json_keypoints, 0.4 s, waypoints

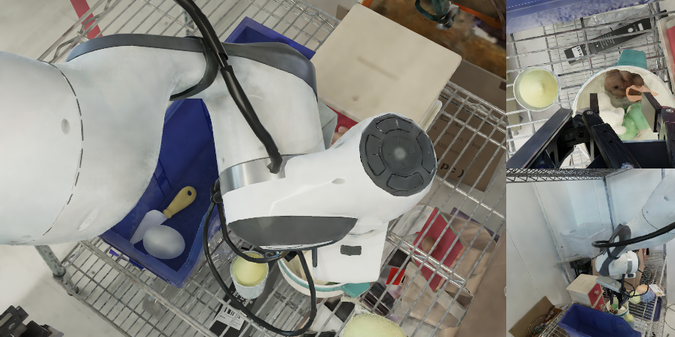R 672 -54 89, 8 26 -96, 99 -8 6, 47. Camera 357 -240 917, 35 31 -88, 66 -75 0
{"arm": {"points": [661.8, -85.8, 204.0, 638.5, -51.6, 86.6, 704.9, -57.0, 90.7]}}

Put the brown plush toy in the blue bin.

{"arm": {"points": [678.1, -91.6, 147.3, 662.4, -44.3, 34.6, 717.7, -48.1, 39.1]}}
